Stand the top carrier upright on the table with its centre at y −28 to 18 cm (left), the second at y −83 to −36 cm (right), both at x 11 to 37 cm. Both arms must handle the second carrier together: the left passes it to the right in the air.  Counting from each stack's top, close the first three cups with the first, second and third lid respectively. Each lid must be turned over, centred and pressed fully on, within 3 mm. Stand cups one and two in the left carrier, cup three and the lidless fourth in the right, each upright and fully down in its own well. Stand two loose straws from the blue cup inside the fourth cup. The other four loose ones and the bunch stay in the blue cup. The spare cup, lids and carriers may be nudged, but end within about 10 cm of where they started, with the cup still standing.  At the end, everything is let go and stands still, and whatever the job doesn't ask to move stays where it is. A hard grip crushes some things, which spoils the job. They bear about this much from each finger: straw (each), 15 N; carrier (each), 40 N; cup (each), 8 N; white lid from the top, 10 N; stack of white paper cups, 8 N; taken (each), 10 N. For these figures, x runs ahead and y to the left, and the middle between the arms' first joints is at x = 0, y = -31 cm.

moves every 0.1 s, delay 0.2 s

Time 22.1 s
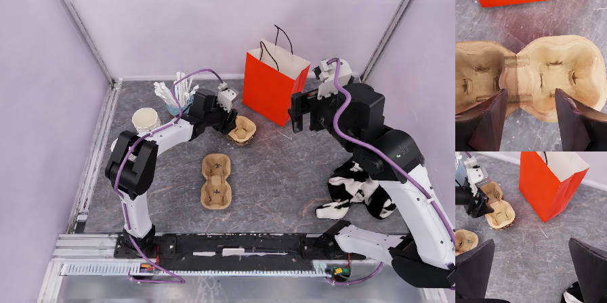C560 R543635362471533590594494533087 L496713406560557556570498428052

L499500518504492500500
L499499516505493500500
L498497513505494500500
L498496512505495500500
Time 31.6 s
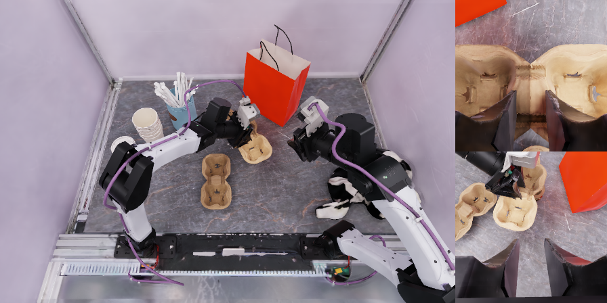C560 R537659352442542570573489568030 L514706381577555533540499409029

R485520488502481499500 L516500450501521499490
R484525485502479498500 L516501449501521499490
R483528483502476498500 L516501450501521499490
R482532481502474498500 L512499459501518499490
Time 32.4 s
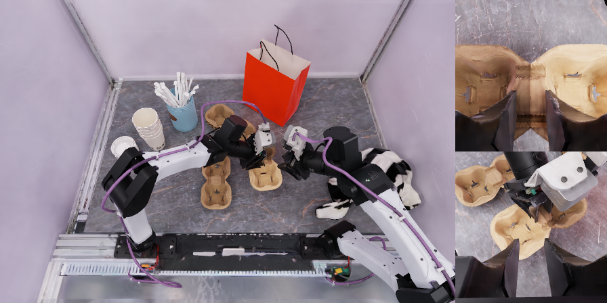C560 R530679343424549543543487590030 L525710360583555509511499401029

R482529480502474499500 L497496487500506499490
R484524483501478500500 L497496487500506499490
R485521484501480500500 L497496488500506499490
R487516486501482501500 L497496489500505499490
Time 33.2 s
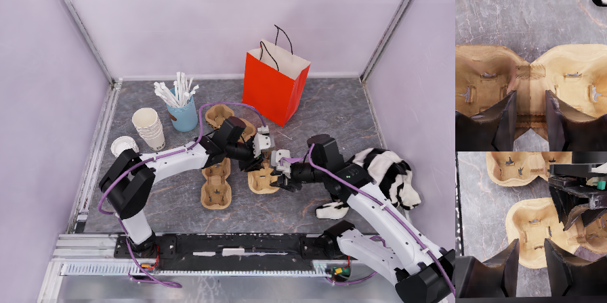C560 R525694336417553516509484598030 L524708356584554505506500400029

R493508489499491501500 L499503500
R493507489499491502500 L499503501
R493509488498490501500 L499502501
R493509488498491501500 L500502501
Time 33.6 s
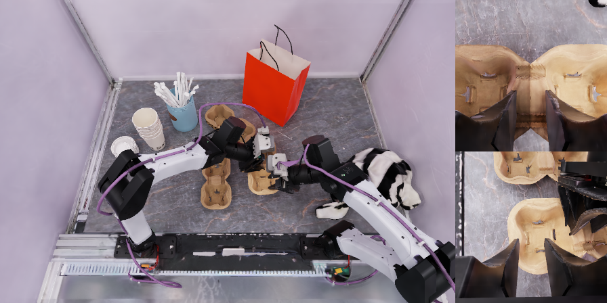C560 R524697335417555511503484599030 L524708356584554504505499400029

R494507489498492501500 L500502502
R495505490498493502500 L500502502
R495503491498495502500 L500502502
R496503491497495502500 L500502501
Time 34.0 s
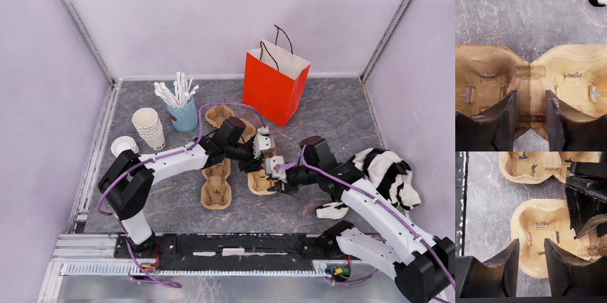C560 R523699334417556508498484599030 L524708356584554504505499400029

R496503491497496502500 L500502501
R496503491497496502500 L500502501
R497502492497496502500 L500502501
R498501495498497501500 L500501502
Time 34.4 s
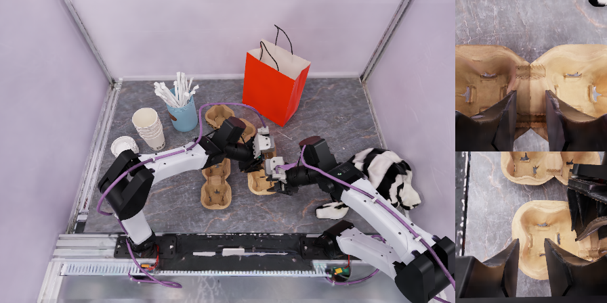C560 R522699334417555506497484599030 L524708356584554504505499400029

R498500498 L500501501
R500500499 L500501501
hold
hold
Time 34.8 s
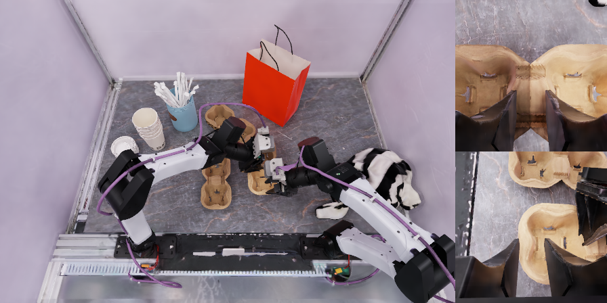C560 R522700332416554502494486599030 L524708356584554504505499400029

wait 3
R501502499
R501505499
R501510498501500500500
R501514497
R500514498501499501500
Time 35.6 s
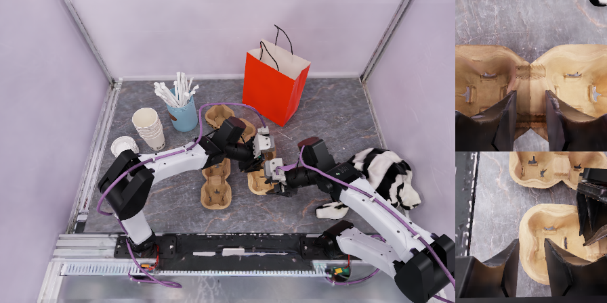C560 R522700332416554502493487599030 L524708356584554504505500400029

R499509501
R498507503503499502500
R498507503503499502500
R499509503
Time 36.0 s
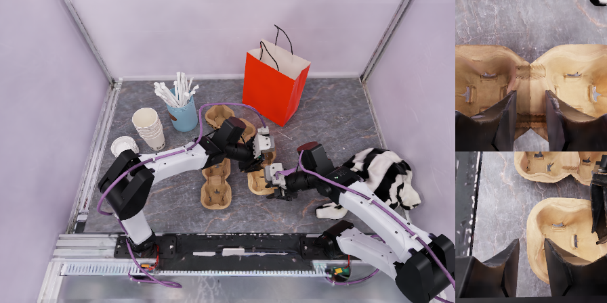C560 R522705330416555501493488599030 L524709356584554504505499400029

R499507503
R499504503
R499503504
R499502504
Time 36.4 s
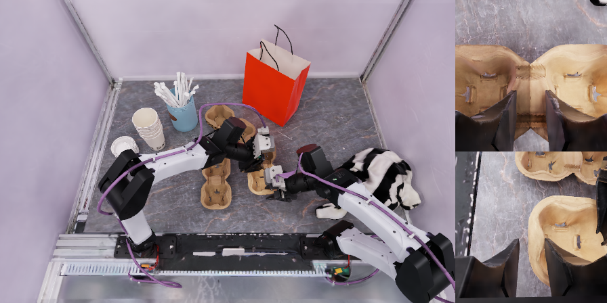C560 R522707330416554500492487599030 L524709356584554504505499400029

R499502503
R499501503
R500502503
R500502502
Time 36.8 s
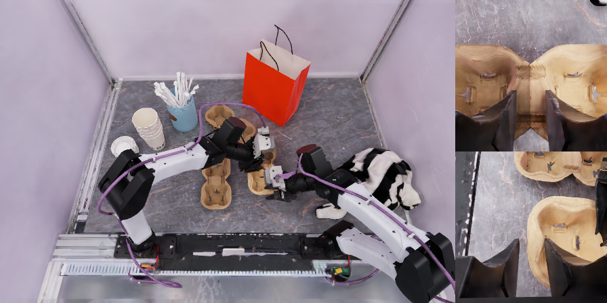C560 R522707331416554501492486599030 L524709356584554504505499400029

R500502502
hold
hold
hold
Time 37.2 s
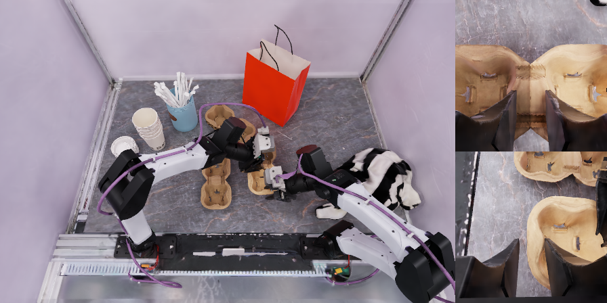C560 R522708331416554501491485599030 L524709356584554504505499400029

hold
hold
R500500500499501499470
R500500500499501500470
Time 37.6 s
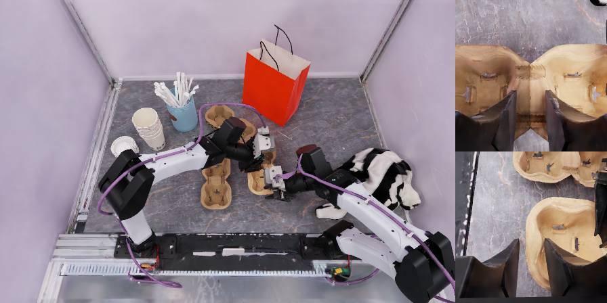C560 R522708331415553501491485598030 L524709356584554504505499400029

R500500500499501500481
R501500502500502499492 L499501502
R501500502500502499493 L499501502
R502500502500502499493
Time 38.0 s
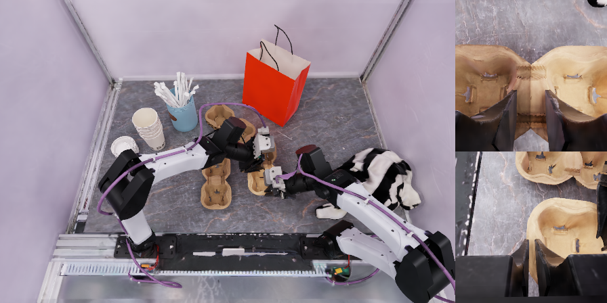C560 R521708330415553500490485598008 L524708356584554503505499400028

R502500502
R501500502
R501500502
R501500502
R501500502
R501500502
R501500502
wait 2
L500501500500500501519
L500501500500500501519
R501502501 L499496500500500501516
R499504499501498501494 L500489497
R502512495502495501494 L500477497
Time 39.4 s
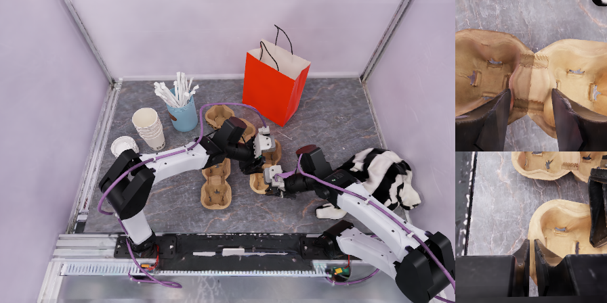C560 R522708331416554502494487599007 L524709356584555505506500400045

R506521491502493502494 L500466496
R512529483501490502494 L492464500500499499474
R516532477502486502494 L484465502500497499474
R510521477503484504494 L482471501500497499480
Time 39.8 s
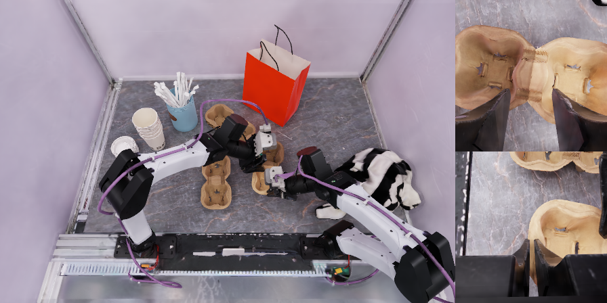C560 R524713331417556504496488599006 L524706357582557505507499400043

R505514477502484505494 L473472507500493499500
R500508478501485506494 L466473512500490500500
R499507479500486506494 L463475513500488500500
R498505481499488506494 L458475513499487501500
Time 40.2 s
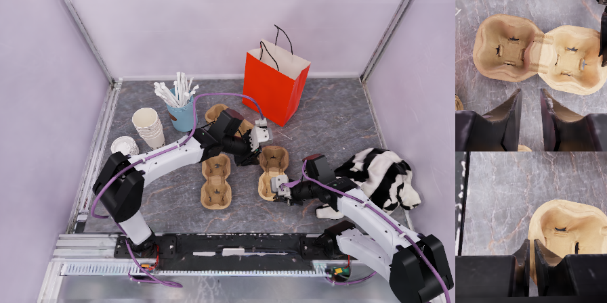C560 R530720329419558502492486599006 L519702359580559508512498401020

R496503482498489505494 L457479511499486502500
R494501483498490505494 L456483509497487503500
R494501483497491505494 L455485510497486503500
R495500483497491505494 L454485510497486503500
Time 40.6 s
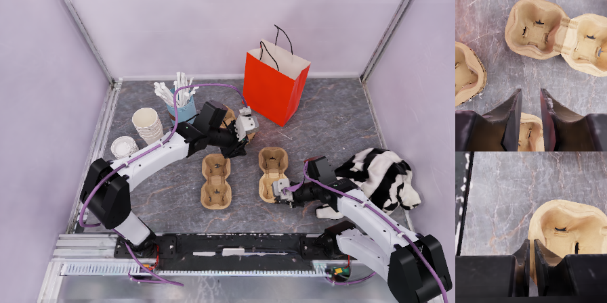C560 R531722329418558500489484598006 L507696365576562520526499404020

R495500484497492505494 L456483510497486503500
R495500485497493505494 L457480510498486503500
R495499488497494505494 L458477511499487502500
R496498492498496504494 L459475511500487502500
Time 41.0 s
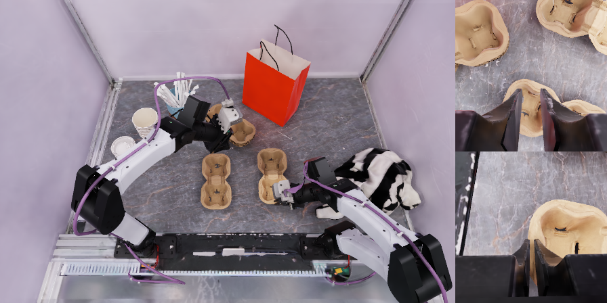C560 R530722327418557498486484598006 L493695370568567529541497409020

R497497496499497503494 L457475511500487502500
R498498499 L457476511499486502500
L458477511499487502500
L458479511500487502500
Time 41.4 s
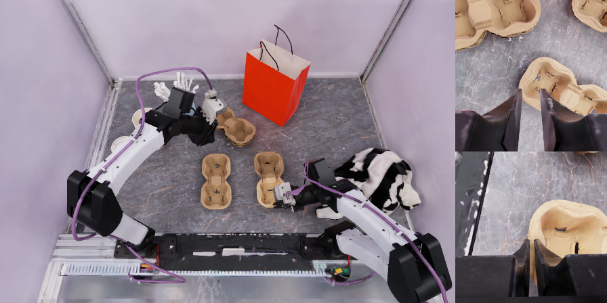C560 R529722324416554493482485597006 L480692375559572537555497417020

R501499502 L458480510500487503500
R501500502 L460482510499487503500
R501500502 L459483511499487503500
L458485512499487503500
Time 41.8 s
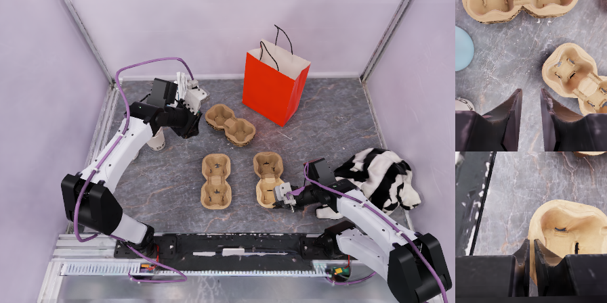C560 R529722324416553492482485597006 L466688380550575544568498426020

L459491512498487504500
L459496512497487504500
L461497512497487504500
L463497512498488504500
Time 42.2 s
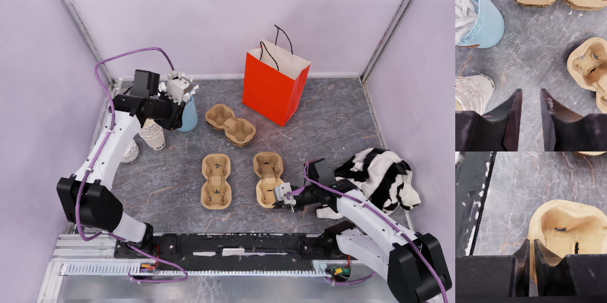C560 R529722324416553492482485597006 L453684385539577550578501438020

L473496509499492502500
L478497507500493502500
L482498506500494501500
L483498507500495501500
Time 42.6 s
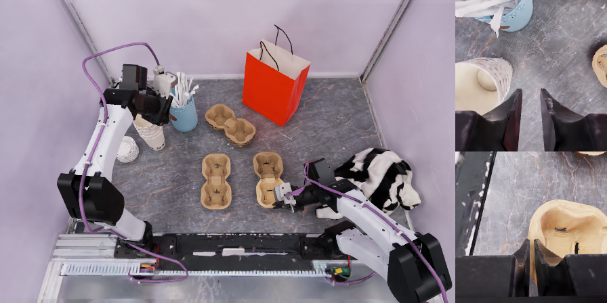C560 R529722324416553492481485597006 L442685389528580552585504448020

L484497507500495501500
L487496506501496500500
L490496505501497500500
L492496504501497499500
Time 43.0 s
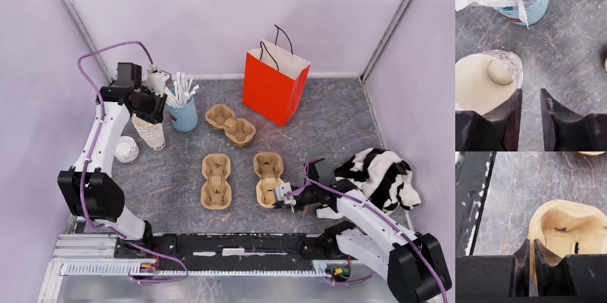C560 R529722324416553492482485597006 L437685390523582553588505453020

L492497505
L492498505501497499500
L493498504
L496496503
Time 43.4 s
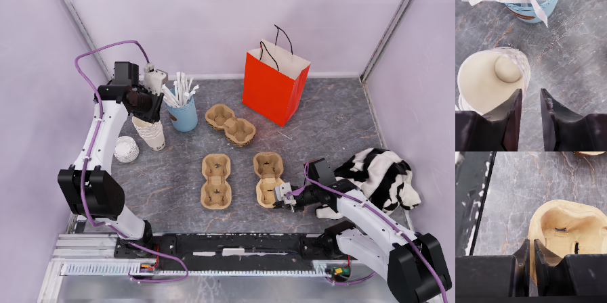C560 R529722324416553492482485597006 L434686391521582553590506456020

L499495503
L500495503
L501495503
L501495503
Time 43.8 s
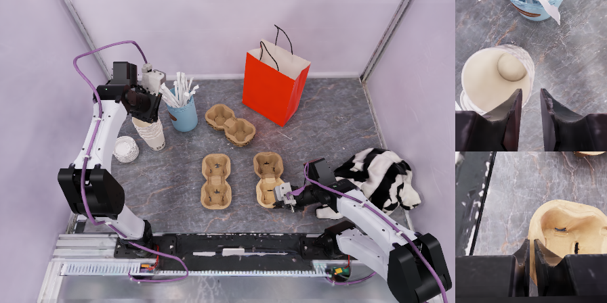C560 R529722324416553492482485597006 L432686392519583553590506457020

L501495502
L501496502
L502497502
L503497502
L503497502
L502497502
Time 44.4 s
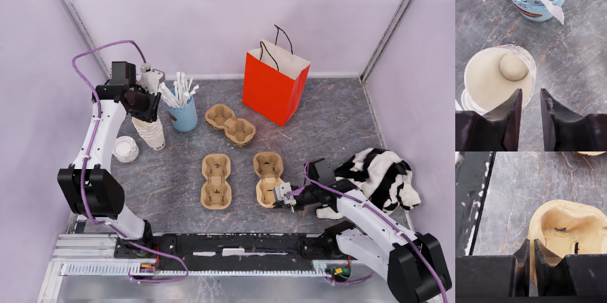C560 R529721324416553492482485597006 L432686392519583553591506458020

L501498501
hold
hold
hold
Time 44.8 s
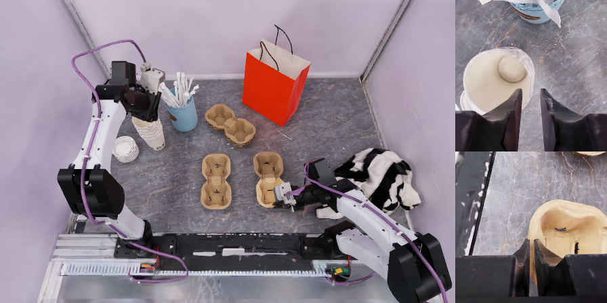C560 R529721324416553492482485597006 L432686392521582554590505458020

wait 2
R497502500 L500503500
R495505499501500501494 L499506500
R493509499502500502494 L499512500
R491512499502500503494 L499517499
R492517496500501503494 L499520497
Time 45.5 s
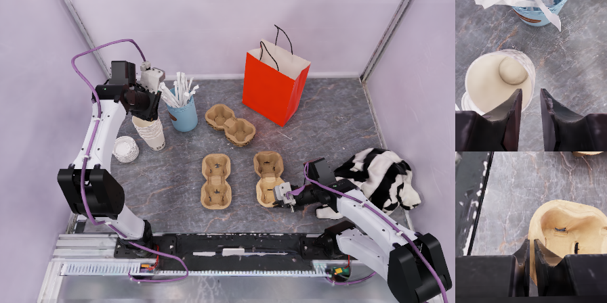C560 R529721325416553493482484597006 L432685393521581555590506458020

R494515496 L499516497
R495512498 L499513498
R496511498 L499512498
R497512497500500502494 L500513497
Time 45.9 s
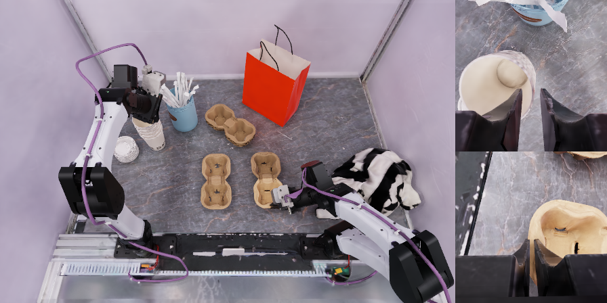C560 R527724325414551494482482597006 L432689393521581554590505458020

R498513496 L500513496
R499512496 L500511496
R499509496 L500509496
R499508494 L500506496
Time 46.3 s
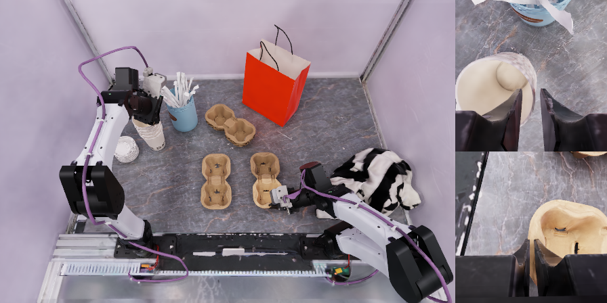C560 R526726325414551495483481597006 L432692394520581554591505458020

R500507493 L500505495
R500507493 L500504495
R500506493 L500505494
R501506493497500499518 L500503495
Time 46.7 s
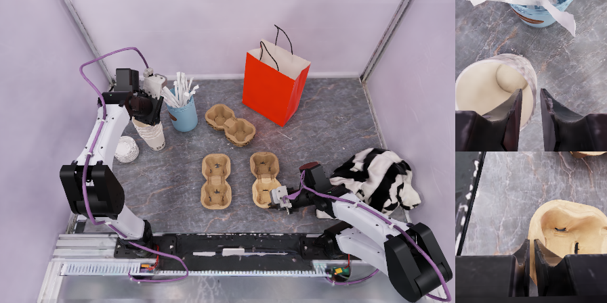C560 R526727326414550495483480596006 L432693394520581555591506458020

R501506493496500499518 L500502496
R502506493496500499517
hold
hold
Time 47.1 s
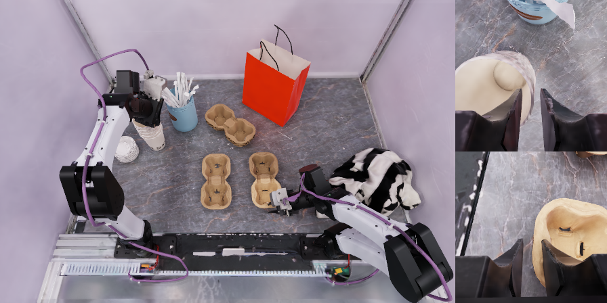C560 R526728324414550494483481597022 L432694393520582554591505458020

R500498501
R500498501
R500498501
R500498501
R500498502
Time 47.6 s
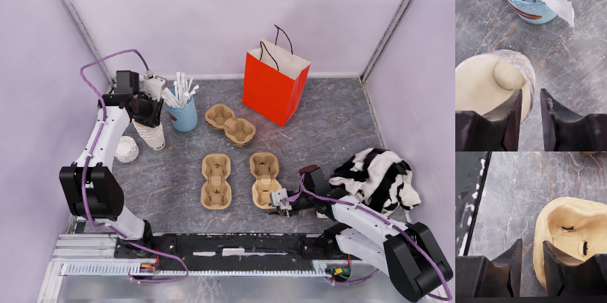C560 R526729324414550494483483597024 L432694393520582554591505458020

R499497502
R499497502
R499497502
R498497502
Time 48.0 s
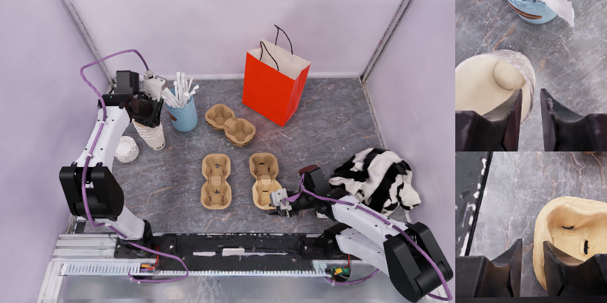C560 R526729323414551493483483597024 L432694393520582554591505458020

R498497502
R498497502
R498497502
R499497502
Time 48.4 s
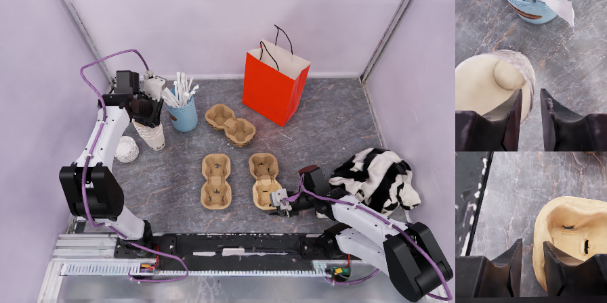C560 R526729323414551493483484597024 L432694393520582554591505458020

R499498502
R499498501
hold
hold
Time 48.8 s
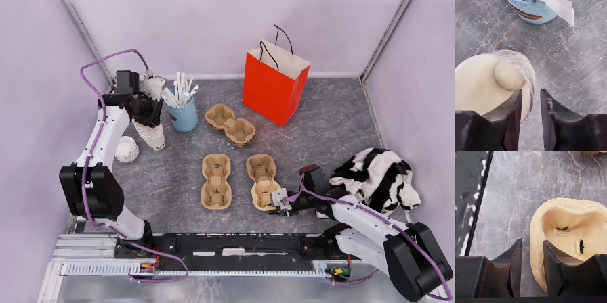C560 R526729323414550493483483597024 L432694393520582554591505458020

R500494501 L500500500500500501487
R500488501 L500500500500500501487
R500475501 L500500500500500501491
R500466499
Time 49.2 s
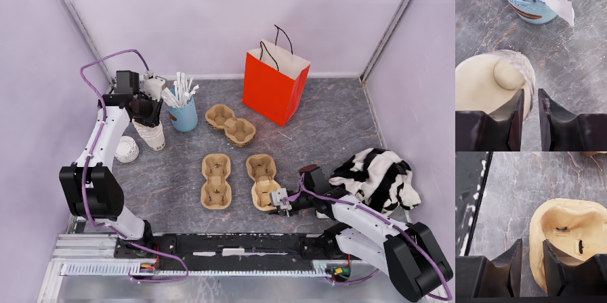C560 R526728324414550493483483597024 L432694393520582554591505458010

R503467497498501499500
R506473494496502498500
R514481496493507497540
R520484500491513497540
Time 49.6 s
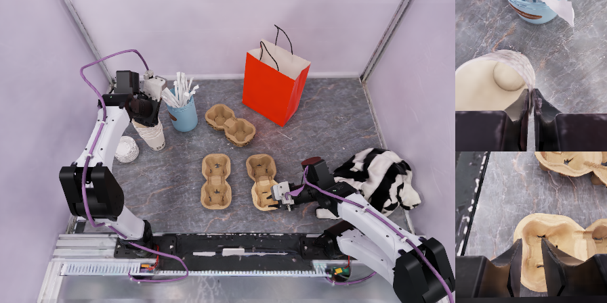C560 R525716326412548496483477596024 L432694393520582554591505458005

R526479506491519498540
R528475508490522498524
R521483503490516498519
R521484503489517498508
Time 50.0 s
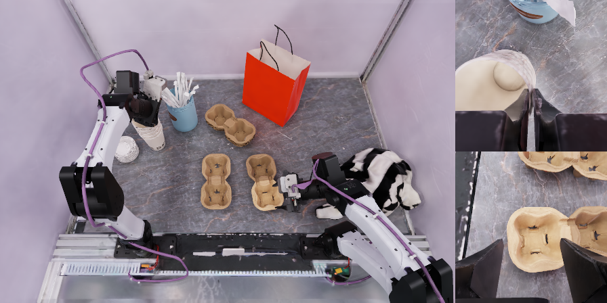C560 R530708329412548507495478597072 L432694393520582554591506458005

R523486504488519498500
R520489503490516498500
R523483507491519499500
R524482508490520499500
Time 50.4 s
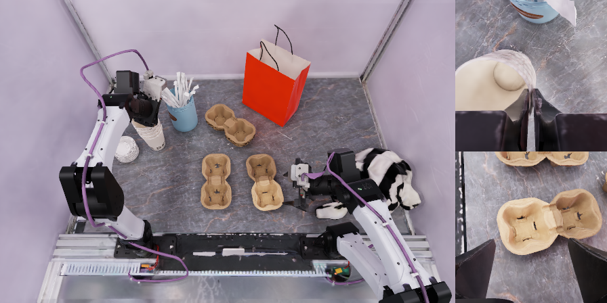C560 R536699332414548520512481597085 L432694393520582554591506458005

R520488506491517499500
R522484508492519499500
R524484508490521498500
R521488507491518498500
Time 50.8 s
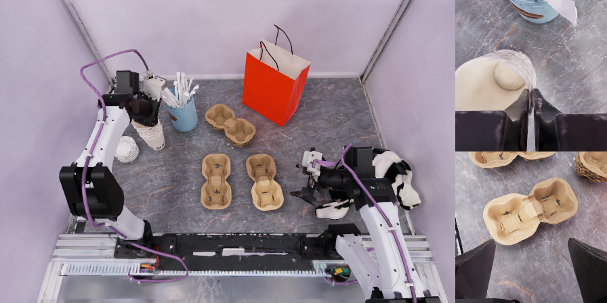C560 R542691336418547533529484594085 L432694393520582554591506458005

R524484511491521498500
R526486511489522499500
R522491508490519499500
R525486511491521499500
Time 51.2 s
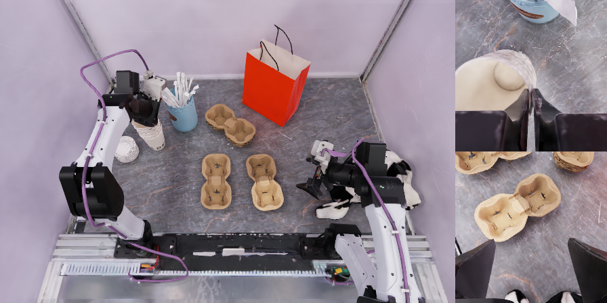C560 R548684339424548544544487589085 L432694393520582554591506458005

R526485511490522499500
R522488509491519499500
R526485513491522499500
R525488511491522500500
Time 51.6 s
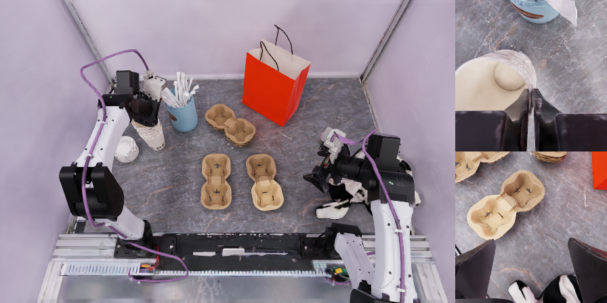C560 R554676342432549555558491581085 L432694393520582554591506458005

R523489510491520500500
R523489510492519499500
R521493508492518499500
R520493508493517499500
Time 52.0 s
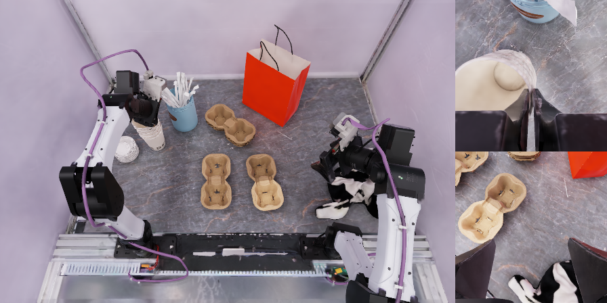C560 R559670346441551563571494571085 L432694393520582554591506458005

R519495507494516499500
R517497506494514500500
R514500505495511500500
R513500505495510499500
